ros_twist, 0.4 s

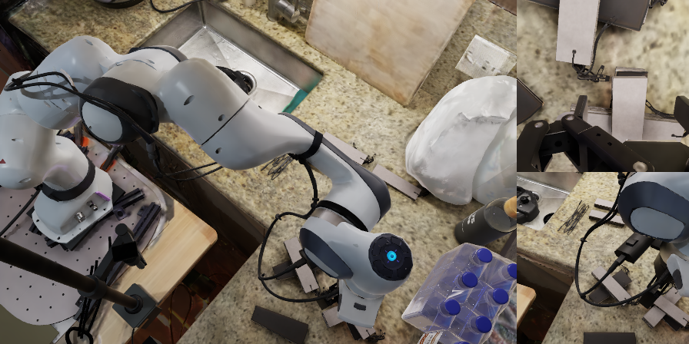R 700 157 208, -2 -1 -100, 42 91 -2, 79. Camera 627 -63 1157, -24 33 -91, 81 59 0

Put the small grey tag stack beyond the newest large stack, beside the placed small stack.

twist: {linear: {x: -0.001, y: -0.001, z: -0.011}, angular: {x: -0.01, y: -0.01, z: 0.00}}
gripper: {position: 0.079}
